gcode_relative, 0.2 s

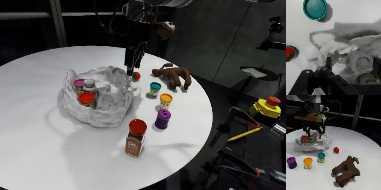R 578 112 131, 2 3 -100, -37 93 2, 69. Camera 278 477 366, 45 -68 -58, -77 -63 14

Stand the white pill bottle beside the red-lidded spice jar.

G91 G1 X14.6 Y21.5 Z2.1 A-0.2 B0.1 C0.3 S69.4
